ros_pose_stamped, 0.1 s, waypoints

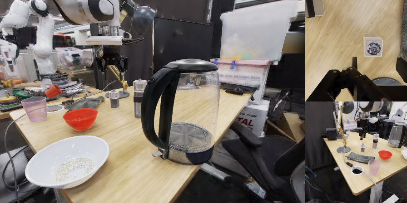R 658 36 140, 3 0 -100, -36 93 -1, 66. Camera 126 -435 268, 85 43 -32, 46 -89 2
pose: {position: {x: 0.6576, y: 0.0357, z: 0.1398}, orientation: {x: -0.182, y: 0.983, z: -0.003, w: 0.013}}
gripper: {position: 0.0659}

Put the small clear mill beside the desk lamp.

pose: {position: {x: 0.6263, y: 0.0348, z: 0.1720}, orientation: {x: -0.173, y: 0.985, z: 0.001, w: -0.001}}
gripper: {position: 0.0886}
